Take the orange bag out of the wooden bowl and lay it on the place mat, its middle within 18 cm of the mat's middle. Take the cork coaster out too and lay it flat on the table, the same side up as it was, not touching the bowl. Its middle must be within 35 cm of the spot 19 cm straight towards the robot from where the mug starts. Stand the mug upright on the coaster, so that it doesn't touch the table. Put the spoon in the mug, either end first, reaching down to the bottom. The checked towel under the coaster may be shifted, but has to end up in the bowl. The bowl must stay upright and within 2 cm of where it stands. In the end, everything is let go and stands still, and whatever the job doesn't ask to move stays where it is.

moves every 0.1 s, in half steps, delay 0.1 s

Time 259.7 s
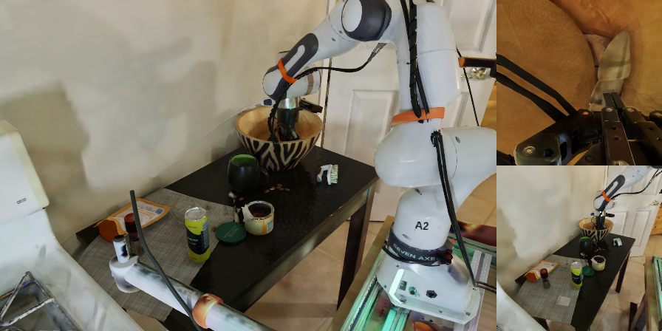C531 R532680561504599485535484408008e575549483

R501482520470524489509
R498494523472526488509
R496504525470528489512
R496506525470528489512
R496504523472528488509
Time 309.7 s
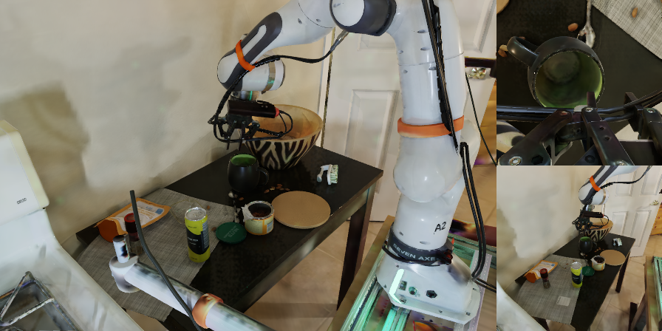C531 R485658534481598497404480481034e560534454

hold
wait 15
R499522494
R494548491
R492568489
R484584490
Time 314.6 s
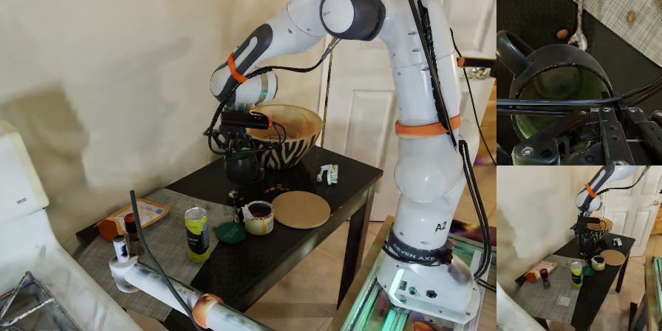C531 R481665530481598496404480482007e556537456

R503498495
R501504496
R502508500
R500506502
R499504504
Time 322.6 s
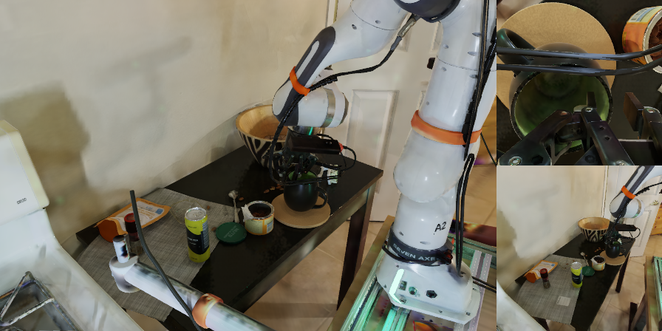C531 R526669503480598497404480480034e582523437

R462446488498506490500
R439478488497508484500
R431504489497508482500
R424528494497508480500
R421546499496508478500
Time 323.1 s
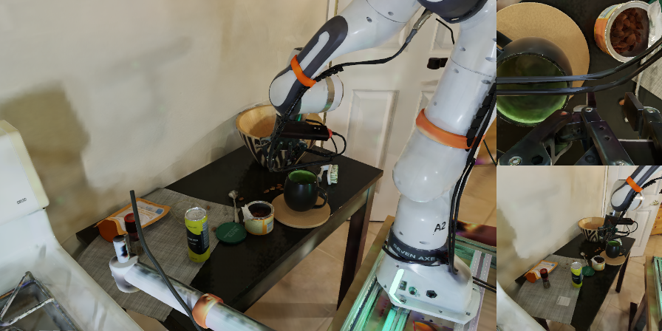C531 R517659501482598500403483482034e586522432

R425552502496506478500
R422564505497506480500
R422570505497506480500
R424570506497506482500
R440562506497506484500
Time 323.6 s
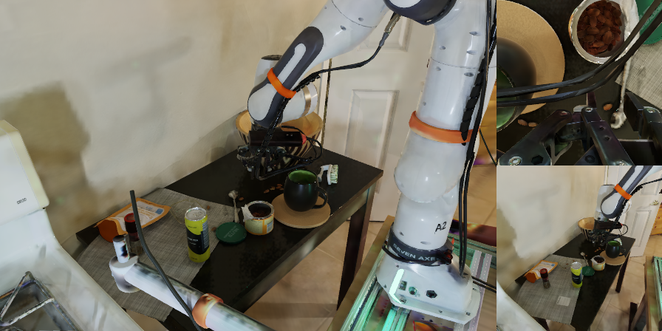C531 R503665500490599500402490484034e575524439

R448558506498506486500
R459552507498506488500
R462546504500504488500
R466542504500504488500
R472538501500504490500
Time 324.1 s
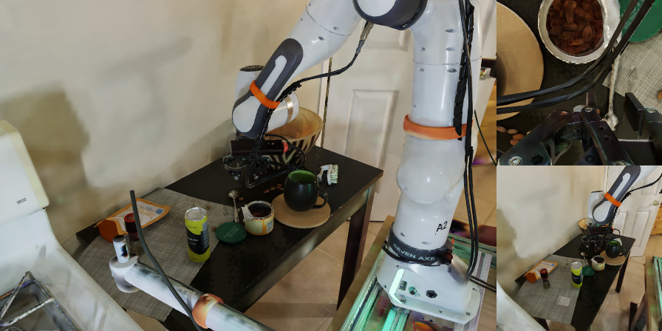C531 R495672501494600500401494486034e565528445

R476536500498504490500
R480534501498504490500
R482532503498504490500
R484532501498504490500
R488530500498504490500
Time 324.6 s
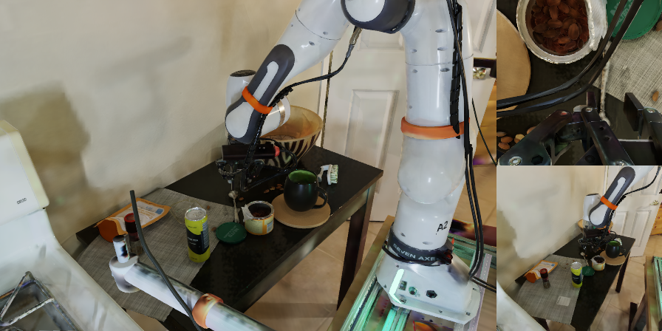C531 R490674501496600501401496487034e561531447

R492528499498502490500
R498524498498502490500
R500520498499502492500
R502518498499502492500
R502518498499502492500
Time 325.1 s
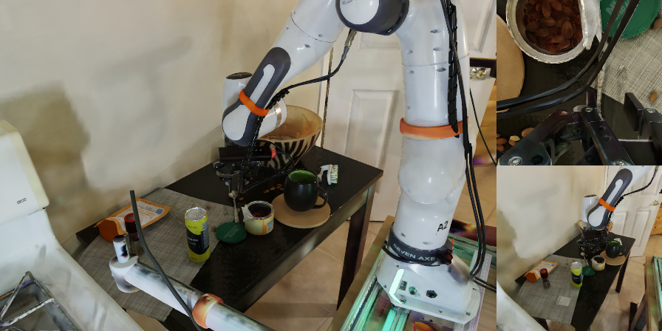C531 R489676501496600501401496487034e559532448

R502516498499502492500
R500512498
R500506498
hold
hold
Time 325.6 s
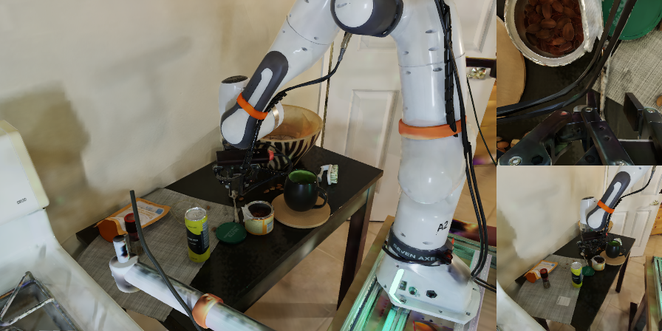C531 R489678501500600500401500488034e557533449

hold
hold
hold
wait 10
R504500497
R504502497
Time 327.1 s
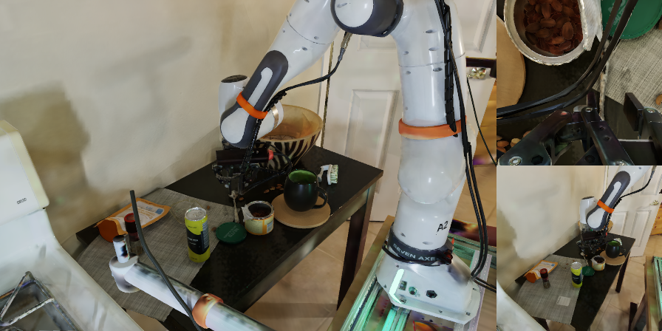C531 R489678501500600500401500488034e557533449

hold
hold
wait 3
R496524499
R492550499
R489570498
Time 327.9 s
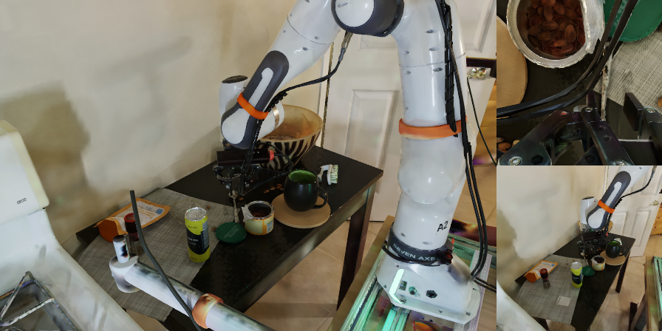C531 R490679501500600500401500488034e557533449

R486588502
R485594505
R483592509
R482572511
R480556513
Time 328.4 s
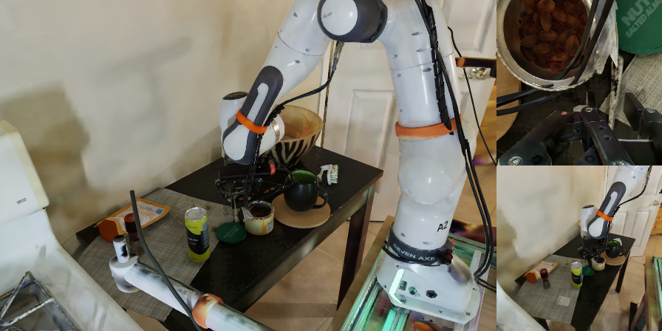C531 R491690499501600499401501488034e552538452

R478536514
R478524514
R478518514
R480518513
R482518513
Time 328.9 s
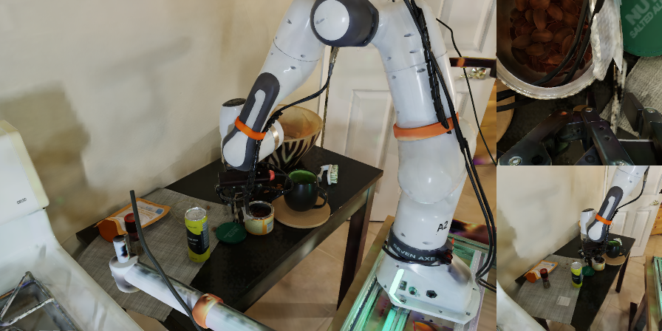C531 R490693499501600499401501487034e549540454

R485518510
R489516506
R492510503
R496502501
R500502498498502500494
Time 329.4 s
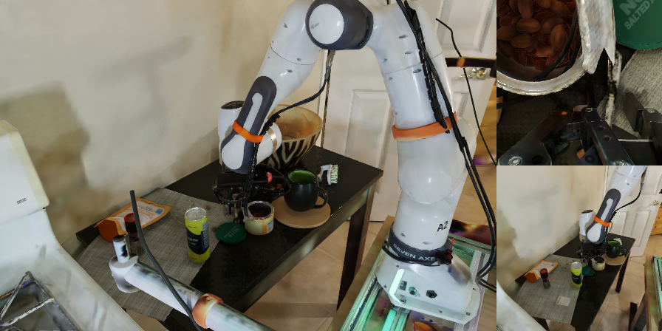C531 R488695501500600500401500488034e547542455

R502502498498500500494
R502502498
R506502497
R506502497
R506502497
R506502497
R506502497
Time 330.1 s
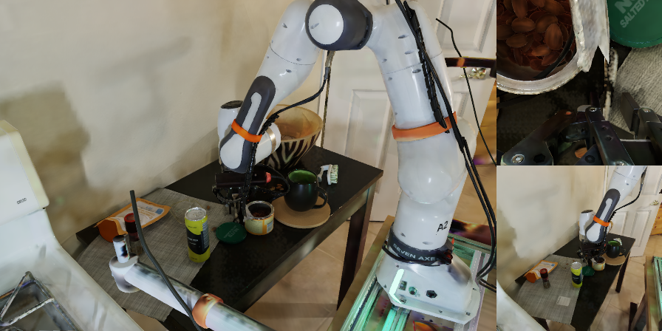C531 R487695501499600500401499489027e547542456

R506502497
R506502497
R506502497
R506502497
R506502497
R506502497
R506502497
R506502497
R506502497
R506502497
R506502497
R506502497500500500472
R506502497500500500472
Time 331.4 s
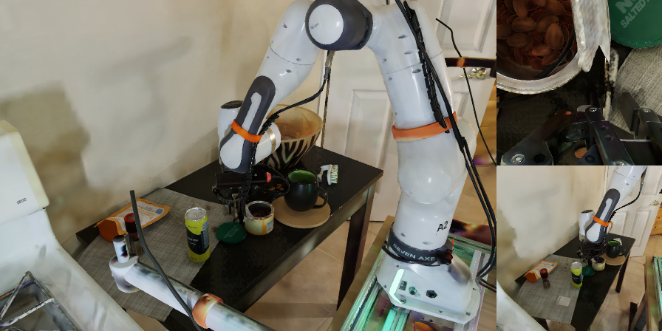C531 R488695501499600500401499488026e547542456

R506502497500500500476
R505498495500500500486
R503498493500500500491
R503498493500500500491
R503498493500500500491
R503498493
R503498493
R503498493
R503498493
R503486493
R503474493
R505426493486500498491
R505378491471500497491
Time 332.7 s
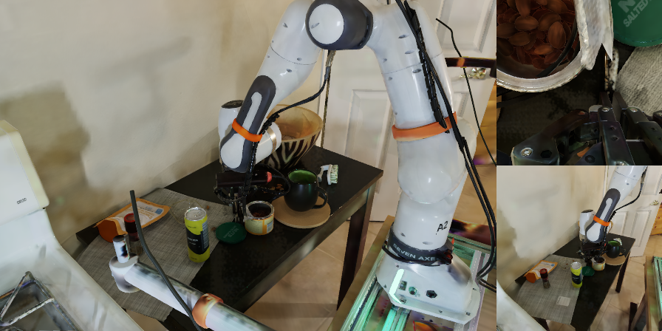C531 R488695501499600500401499488008e548541455

R504380497475498496491
R500398510484498499491
R501434508494498499491
R502464500
R500478498
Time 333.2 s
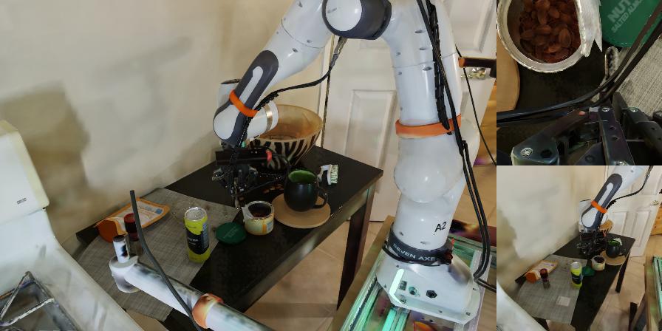C531 R488683500501599489401499488008e555536454

R500480500
R501480506
R499480508
R501484506
R501490504
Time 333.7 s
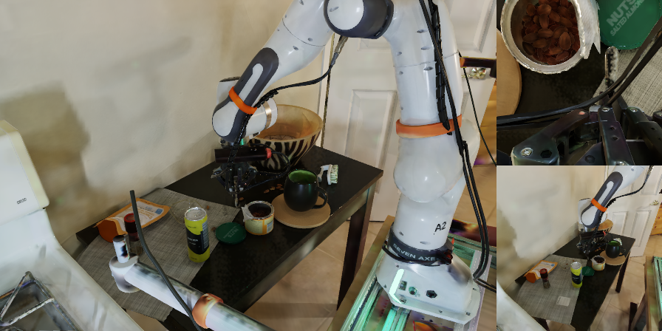C531 R488681500501599488401500488008e555536453

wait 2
R502506500
R502506500
R502506500
R502506500
R502506500
R502506500
R500504502
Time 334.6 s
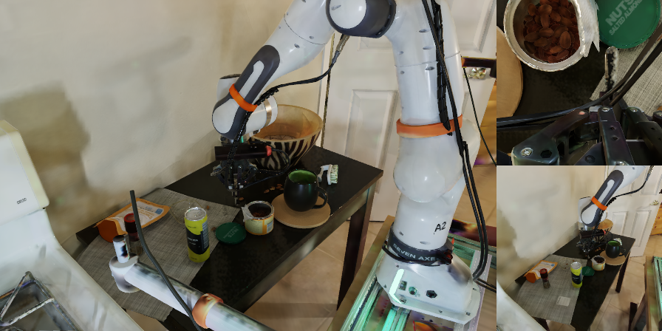C531 R488679500501599488401500488008e556535453

R500504502
R498504502
R498502502
R498502502
R498502502
R496500503
R524468498484502501491
R551436492467502497491
R577404485453502496491
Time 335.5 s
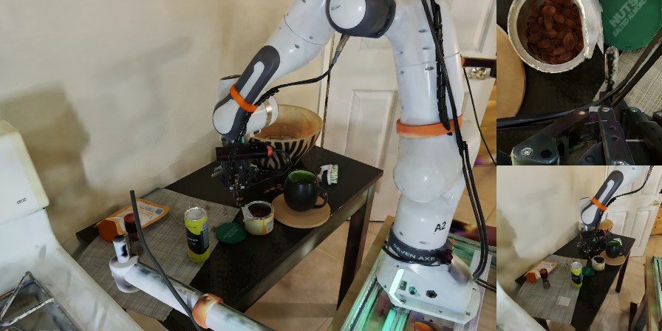C531 R490680499503599485401501487008e557535453

R585378484447502497491
R584368478445502499491
R581370473443502501491
R578380469443502501491
R576390469441502499491
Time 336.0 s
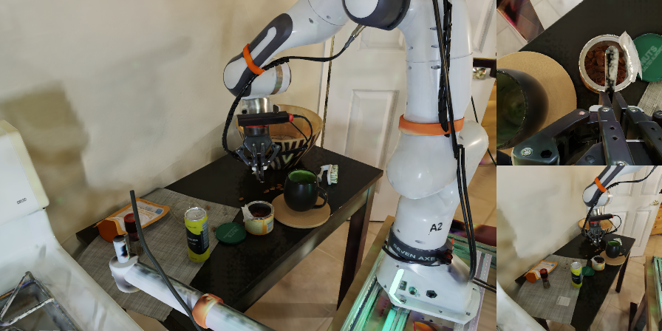C531 R508661498508589455401503487008e566531454

R574398472441502499491
R573404476441504499491
R571414478441504499491
R570422482441504499492
R568428485441504497491
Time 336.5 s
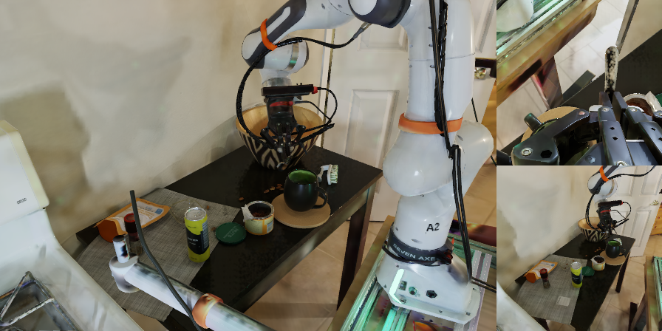C531 R526644493511568427401502487008e570532458

R567432487441504497491
R552460494449504498491
R539488502458504501491
R516528510472502501491
R499554516482502501491
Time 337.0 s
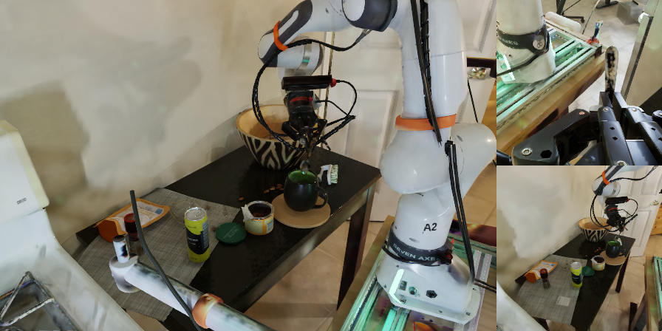C531 R540636490511543410401501488008e571536466

R489574522490500502491
R484578527494500501491
R485578531
R486554527
R486546525
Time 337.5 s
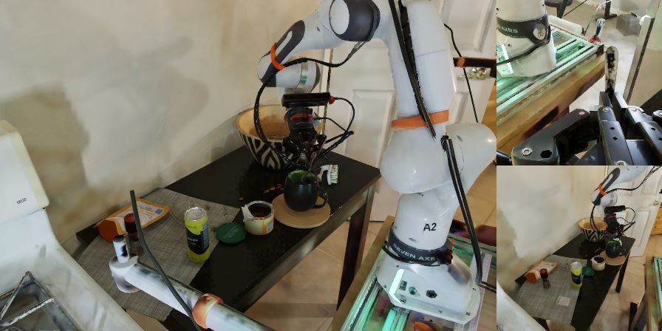C531 R541649492512537408401501488008e567545475

R488538524
R488536524
R489536522
R491532520
R491530518
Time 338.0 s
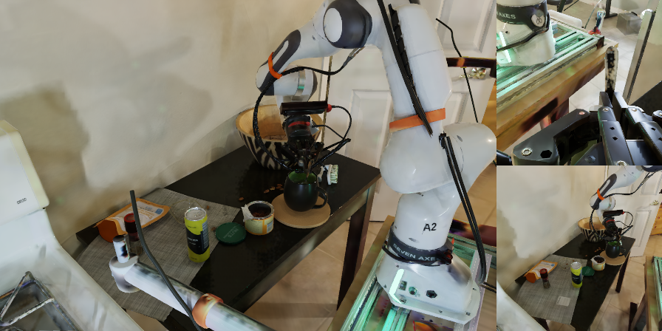C531 R540655494512536408401501487008e565549479

R493524517
R492524515
R492526513
R492530513
R492530513503502504527
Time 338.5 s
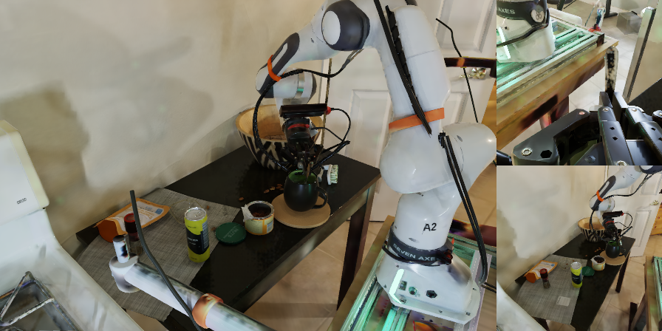C531 R540657495512536408401501487008e565551480

R492530513503502504527
R492530513503502504525
R492530513503502504516
R492530513503502504507
R492530513
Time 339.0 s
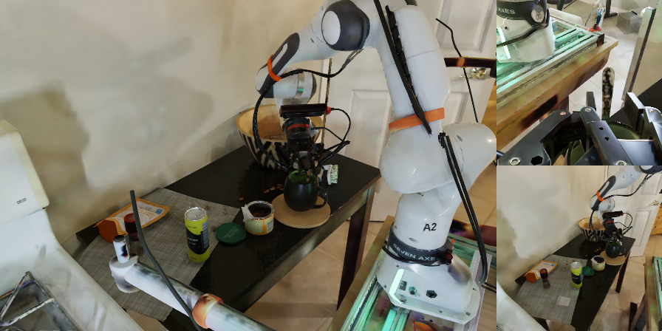C531 R540657495512536408401501487035e565550480

R492530513
R492530513
R492530513
R492530513
R492530513
R492530513
R492530513
R492530513
R492530513
R492530513
R492530513
R492530513
R492530513
R492530513
R495508507
R496484501
R497458496
R501432492
R499404496
R500384500
R497374509
R496370515
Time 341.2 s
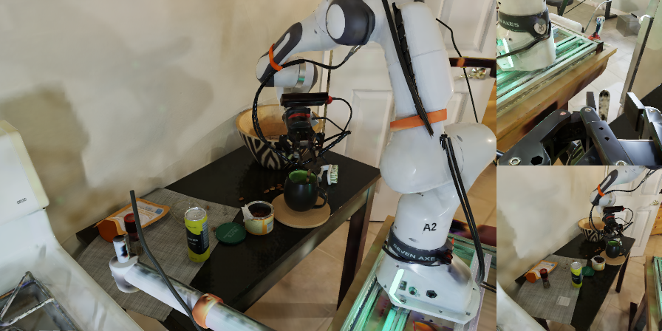C531 R540647496512537408401499487035e566546477

R493370519
R491372522
R492408515501504496500
R493442507499506496500
R492472501499506496500
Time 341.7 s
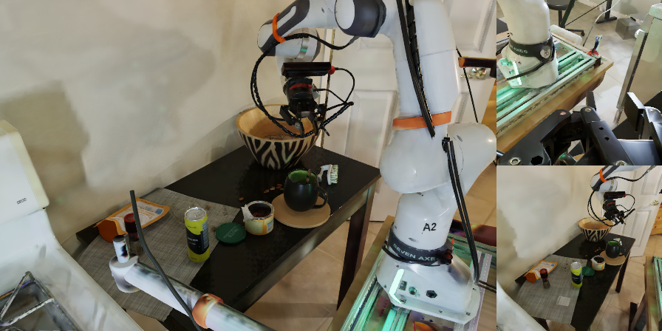C531 R540627499512538408401498486035e569541472

R493486497497504496500
R493488495497504496500
R493488495497504496500
R491490497
R492492499
